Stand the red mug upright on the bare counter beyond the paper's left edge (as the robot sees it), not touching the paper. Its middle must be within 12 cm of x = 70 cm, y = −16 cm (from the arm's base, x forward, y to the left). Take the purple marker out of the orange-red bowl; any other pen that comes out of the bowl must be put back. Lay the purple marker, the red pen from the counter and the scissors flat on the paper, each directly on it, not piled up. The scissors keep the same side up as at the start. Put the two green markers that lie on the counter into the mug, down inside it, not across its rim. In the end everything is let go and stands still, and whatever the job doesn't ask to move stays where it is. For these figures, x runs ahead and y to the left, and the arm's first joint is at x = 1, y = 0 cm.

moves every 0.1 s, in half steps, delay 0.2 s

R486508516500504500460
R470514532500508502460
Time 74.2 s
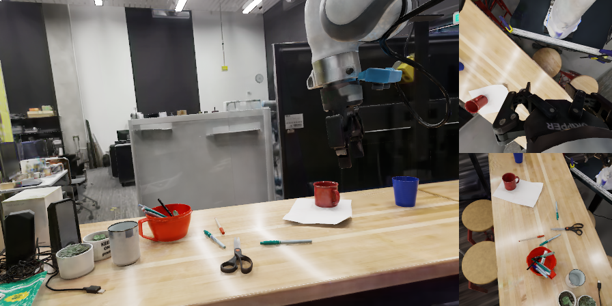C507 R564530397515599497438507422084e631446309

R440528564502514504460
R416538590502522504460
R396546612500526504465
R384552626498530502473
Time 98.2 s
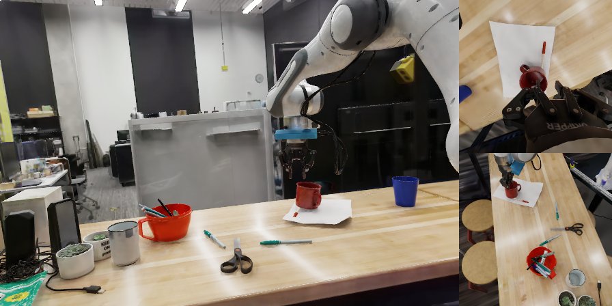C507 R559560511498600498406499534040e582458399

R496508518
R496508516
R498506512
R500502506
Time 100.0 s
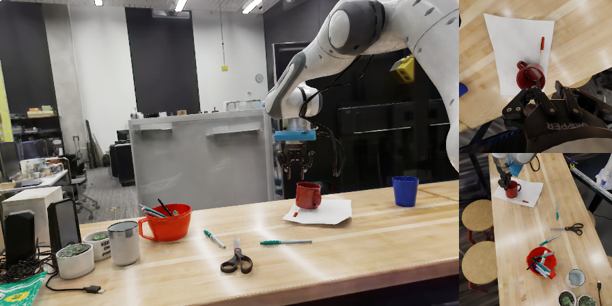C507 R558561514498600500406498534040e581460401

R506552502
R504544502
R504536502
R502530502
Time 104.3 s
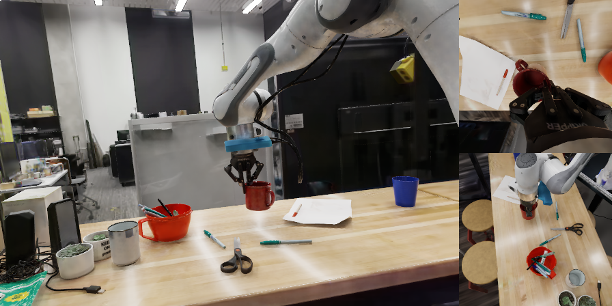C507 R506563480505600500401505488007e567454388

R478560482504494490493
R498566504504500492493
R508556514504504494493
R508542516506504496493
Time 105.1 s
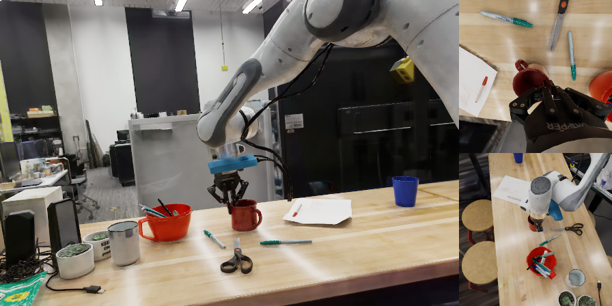C507 R498575472508600500402508480007e562458388

R508500512504504496493
R506500512504504496493
R506500512504504496493
R502502508504504496493
R500502506
R496500504
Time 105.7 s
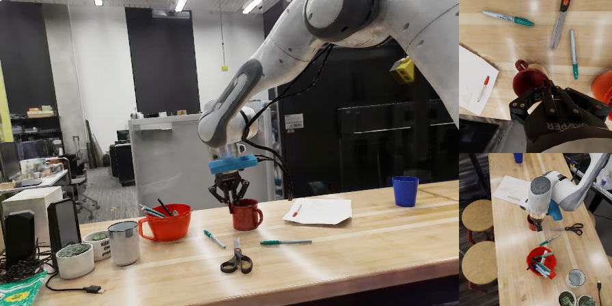C507 R499575473510600502402510482007e562458388

R496500502
R494498502
R496500502
hold
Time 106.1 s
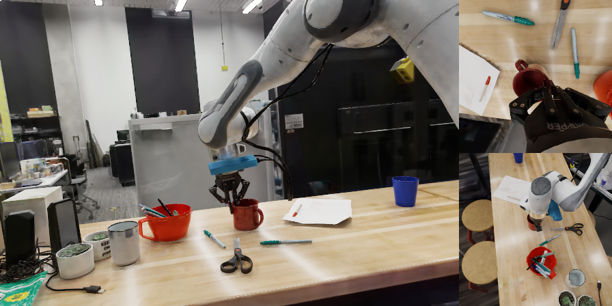C507 R499575474510599502402511483007e561458388

hold
hold
hold
hold
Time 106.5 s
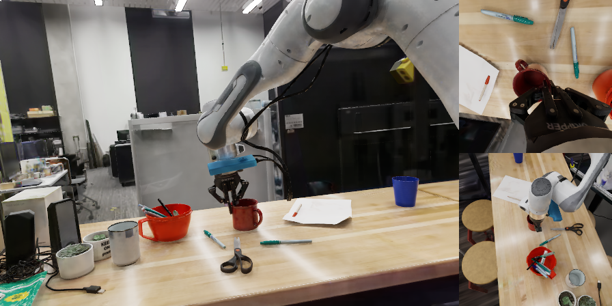C507 R499575474510599503402511483007e561458388

hold
R500498498500500500535
R500498498500500500535
R500474498500500500533
R502452498498500500525
R504420478498504502517
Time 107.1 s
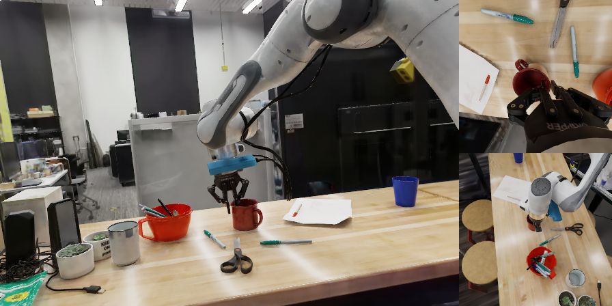C507 R498575475510599503402510482025e561458388

R508394458496510504508
R510424402496514508500
R512466350494516510500
R519510304492516510500
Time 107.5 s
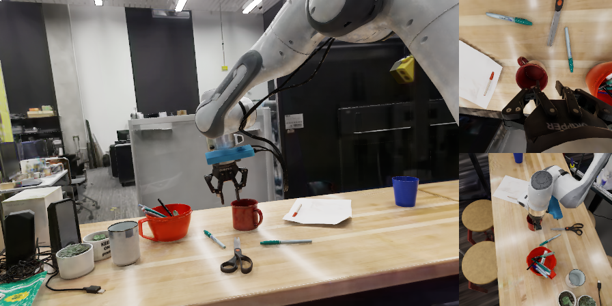C507 R497563474508600505401509486042e564454384

R521534286494514510500
R525546286496516512500
R527548294496516514500
R530560334496514512500
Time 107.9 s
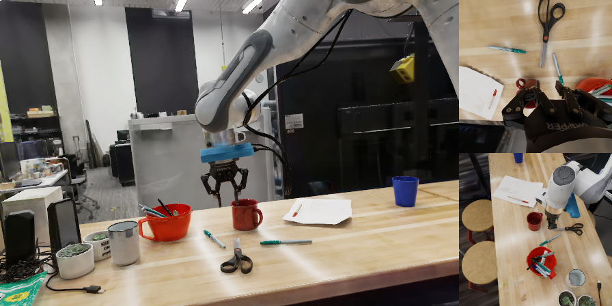C507 R496566450506600502400506492042e568446375

R530572372498512510500
R528570420498508508500
R522564454498506506500
R516542474498504506500
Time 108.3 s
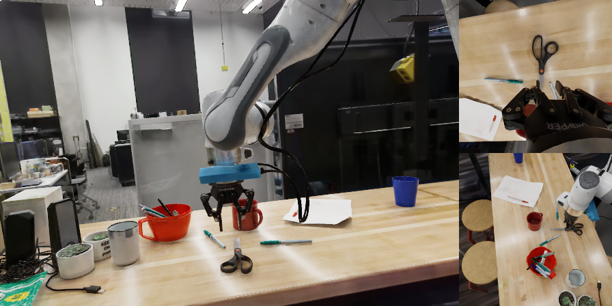C507 R498576430502600502400502497042e571442369

R508524484498504504500
R506512488498504504500
R504506488
R504506488
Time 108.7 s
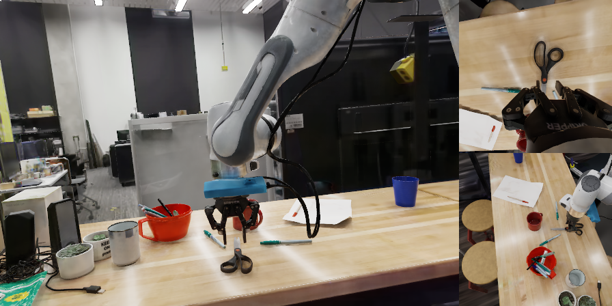C507 R499580428502600502400502498042e570442369

R506506488
R506506488
R506504490
R504500494
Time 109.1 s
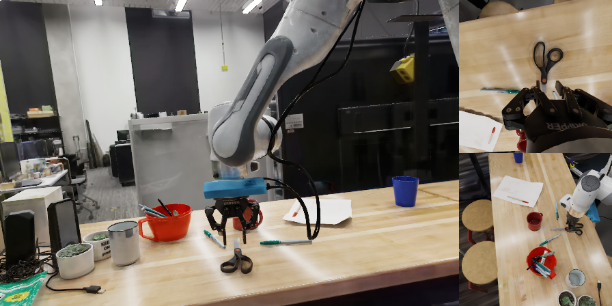C507 R499581427501600501400501499042e570442369

R502496498
R502494500
R502494500
R502494500
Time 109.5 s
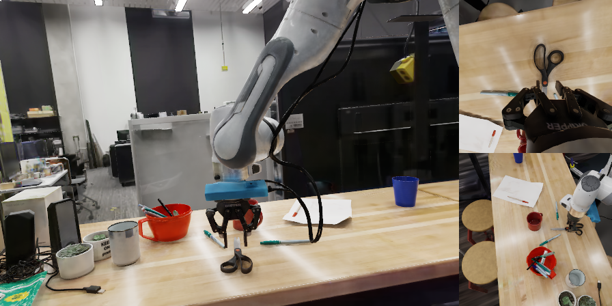C507 R499582427500600501400500500042e571442369

R502496500
hold
hold
hold
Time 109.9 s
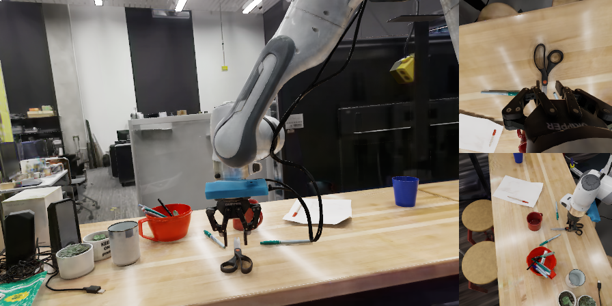C507 R499581427500600501400500500042e571442369

hold
R504512498
R506522496
R504530496
R502536498
R498538502
R496540504
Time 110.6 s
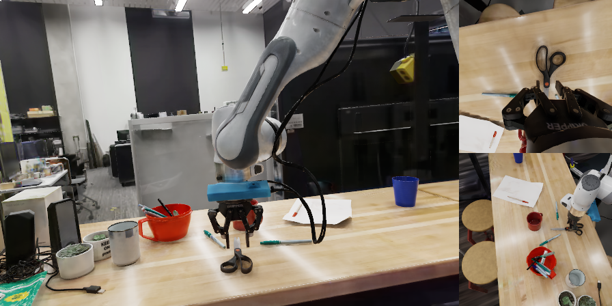C507 R501583425500600500400500500042e571442369

R494532506
R492524508
R492516508
R492512508
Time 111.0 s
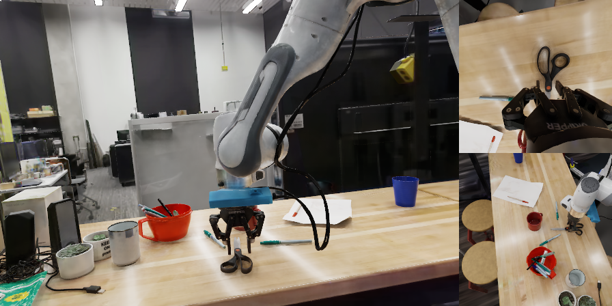C507 R501586425500600500400500500042e570443370

R492510510
R492510508
R494510508
R494508508
R494506508
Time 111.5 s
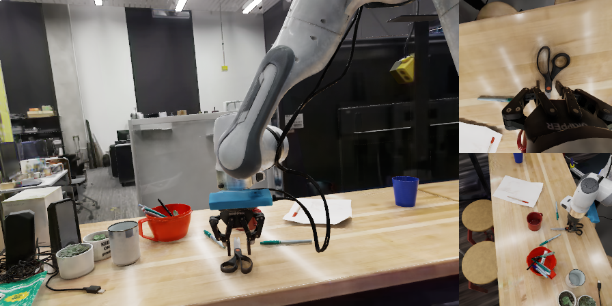C507 R501587425500600501400500500042e569444370

R494502506
R496500506
hold
hold
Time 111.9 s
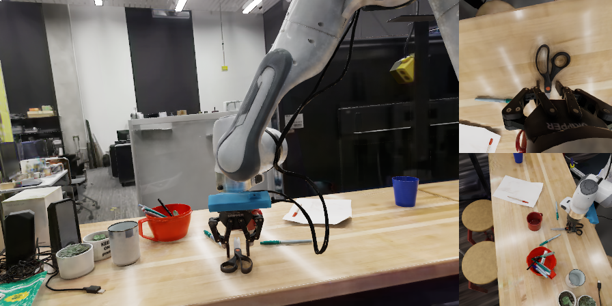C507 R500588426500600501400500500042e568444371

hold
R504498498
R504498498
R504498498
R504498498
R504498498
R502498498
R502498498
R502500498500500500460
R502500498500500500460
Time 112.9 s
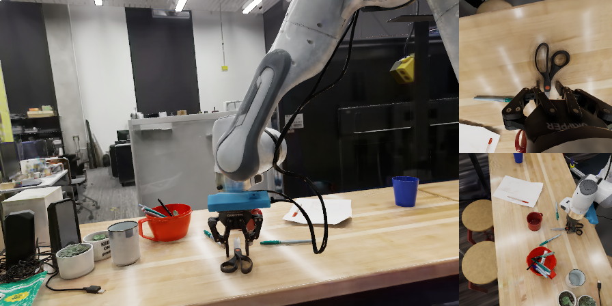C507 R500588426500600501400500499042e568444371

R502500498500500500461
R502500498500500500470
R502474498500500500479
R502448496500500500481
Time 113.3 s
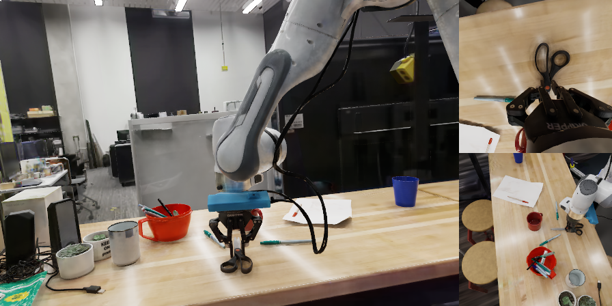C507 R500588426500600501400500499019e568444371

R532420504500506500481
R562398510500512500481
R614414522500516500490
R654438528498518500490
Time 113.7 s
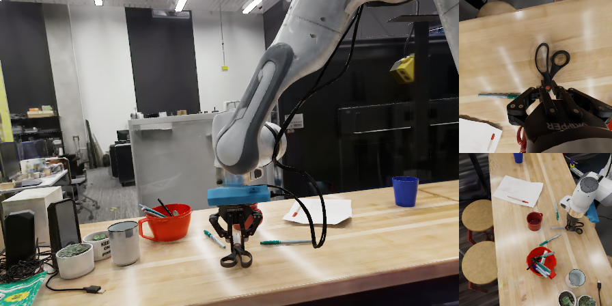C507 R502581428500600501400500501019e572442369

R678464541498518500490
R682480549498518502490
R672486563498518502490
R658486574500516504490
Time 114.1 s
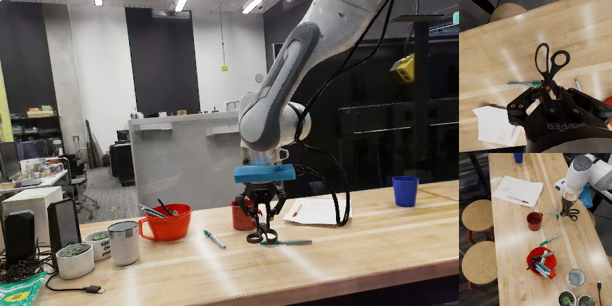C507 R525574436501600501401501510019e583437364

R644486588500516504490
R634488600500516504490
R628490610500516504490
R622490620500516502490
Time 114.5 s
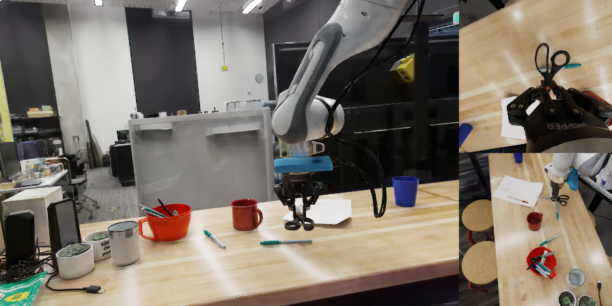C507 R551573449501600501402501519019e590436365

R616494634498516502490
R610498642498516500490
R598502658498518500490
R588506668496518500490
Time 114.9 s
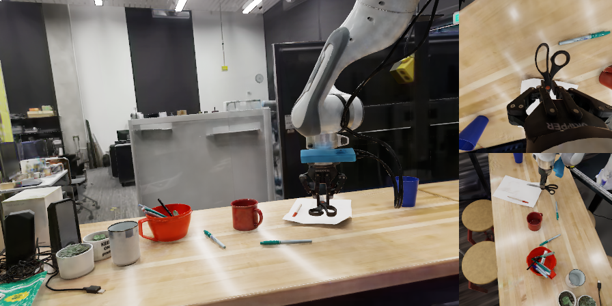C507 R571571466500600502404499527019e591438371

R571514676496516500490
R559524682496516500490
R540552652496512500490
R524580620496510500490
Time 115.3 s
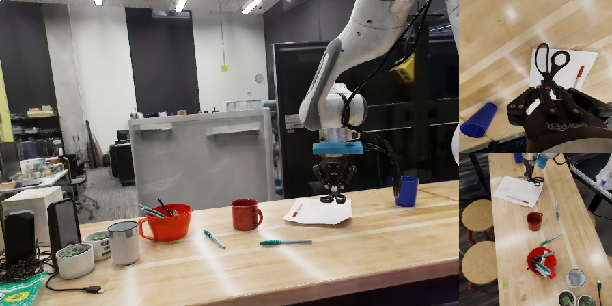C507 R585570488500600502406499535019e589444384

R506594576496506500490
R494594546
R488574530
R488552528
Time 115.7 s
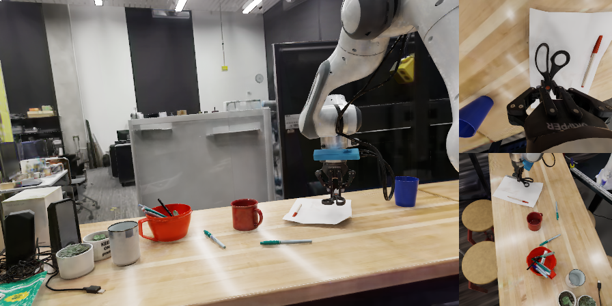C507 R589579499502600500408502539019e586453396

R490528526504500504490
R492512524506500506490
R492504522506500506490
R492502522506502506490
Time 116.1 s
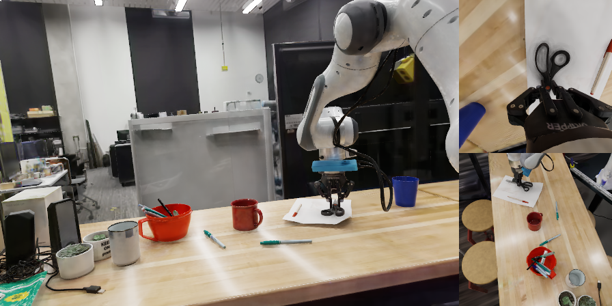C507 R589587500502600498408503538019e584458401

R492502520504502504490
R490504518504502504490
R492504516
R496506512
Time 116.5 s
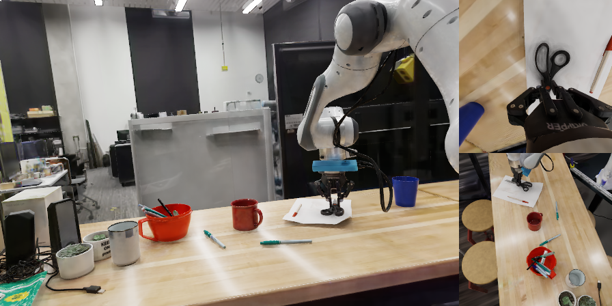C507 R588587501501600499408501539019e585459401

R500506506
R500504502
hold
hold
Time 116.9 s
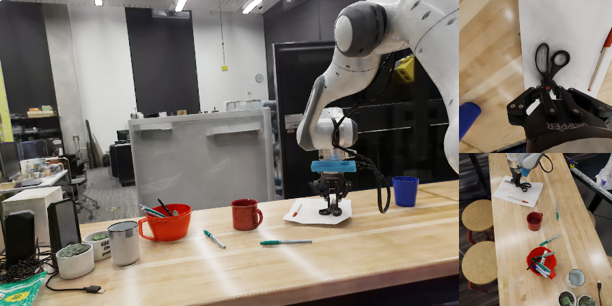C507 R588587503500600500408500539019e585459402

hold
hold
R500498498500500500514
R500498498500500500513
R500476498500498500513
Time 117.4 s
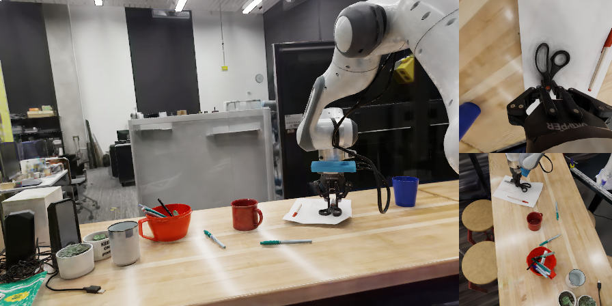C507 R588587503500600500408500539019e585459402

R500452498500494500507
R496426492504472502500
R494408482504450502500
R476408442504430504500
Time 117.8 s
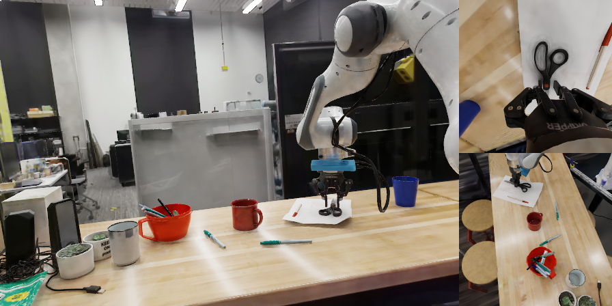C507 R587584505499600502407499536032e586458400

R458418404502418504500
R444440374502412504500
R440454364504410502500
R436468356508410502500
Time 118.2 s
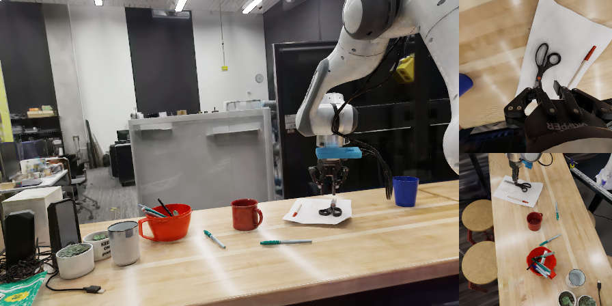C507 R583574502496600505400495505032e588452394

R434478350510410502500
R426484338512410504500
R421488330512408504500
R419490330512410506500
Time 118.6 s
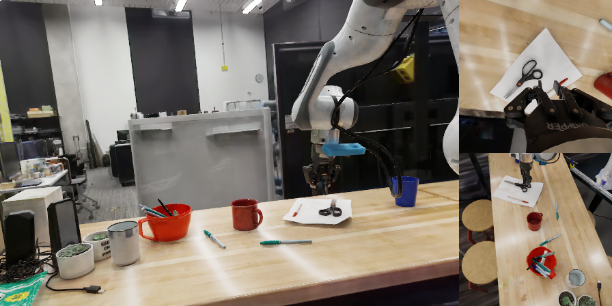C507 R569570483490599505411494454032e590443381

R420492332512410506500
R428494346512410506500
R436498358512410506500
R442504372512412506500
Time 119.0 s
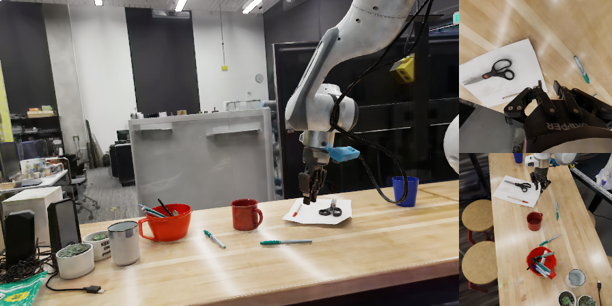C507 R555570462484599504442494419032e592437369

R446512382514412506500
R458532402512428504500
R468550418510446504500
R486556442506468502500
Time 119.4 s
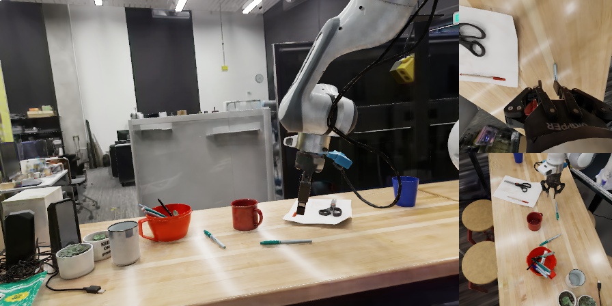C507 R545572446479598501483497402032e591435363

R498558464504482500500
R504544480502492498500
R504528488
R502514492
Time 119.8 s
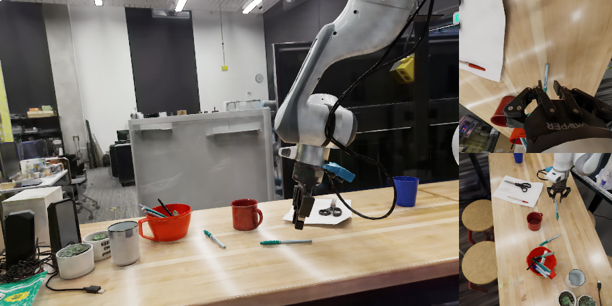C507 R543579440478598500496499400032e590435363

R500506492
R500502492
R500502492
R500504492
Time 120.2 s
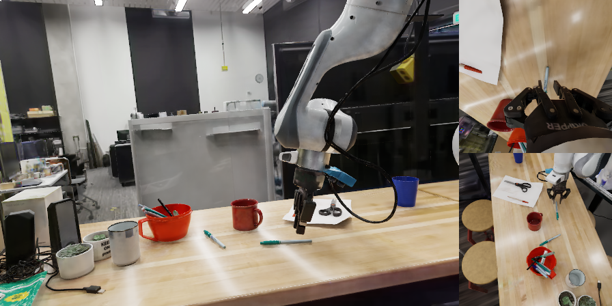C507 R543580440479598500496499400032e589436365

R502504492
R504502494
R506502496
R504500500
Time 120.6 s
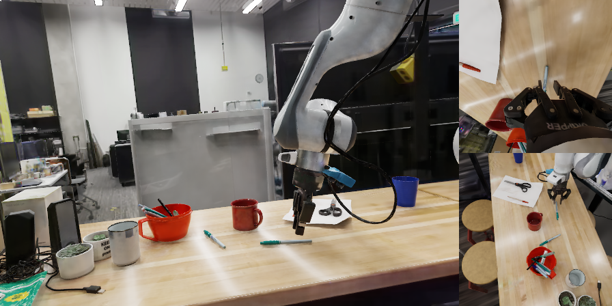C507 R543581439479598500497500400032e589436365

R504498500
hold
hold
hold
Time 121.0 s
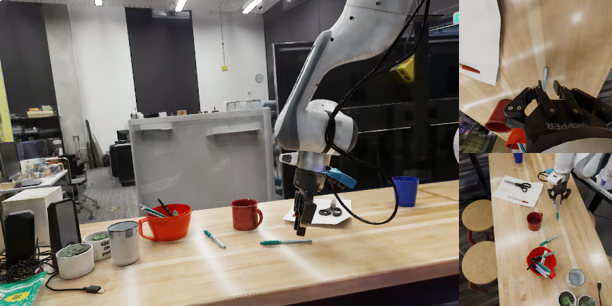C507 R543581439479598501497500400032e589436365

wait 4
R504508502
R508518504
R508526504
R508534504
R504538506
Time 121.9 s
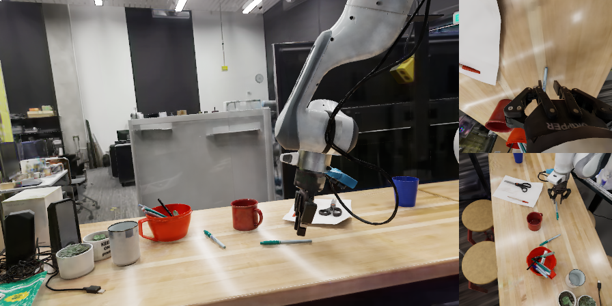C507 R544581439478598501497500400032e589436365

R502540506
R500532506
R496524506
R494516508
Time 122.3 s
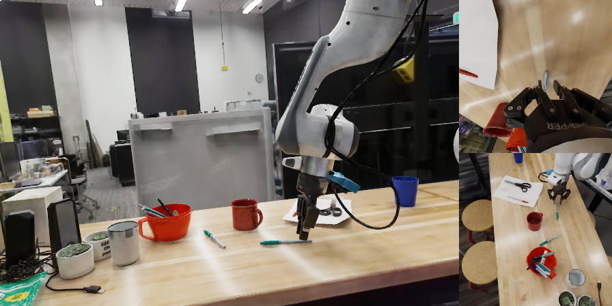C507 R545584439478598501496500400032e588437367

R492512508
R492510508
R492510508
R492508508
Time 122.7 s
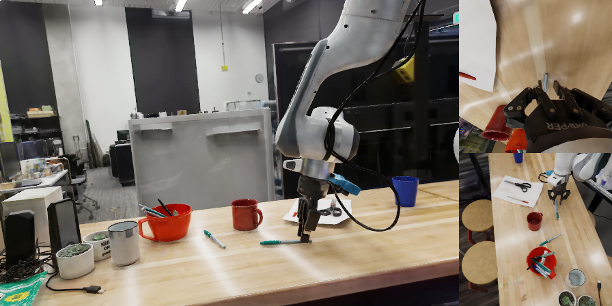C507 R545586439479598501497500400032e587437368

R496506508
R498504506
hold
hold
